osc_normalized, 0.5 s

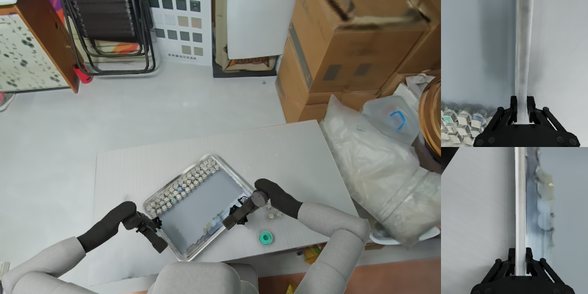R 350 -91 49, -13 41 -90, 72 66 20, 14. L 307 240 42, 5 -18 -98, -67 73 -17, 14. Camera 52 -44 1221, 50 1 -87, 2 -100 0

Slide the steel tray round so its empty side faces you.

[-0.328, 0.151, -0.002, -0.003, 0.001, -0.315, 1.00, 0.087, 0.156, 0.002, 0.000, 0.004, -0.320, 1.00]
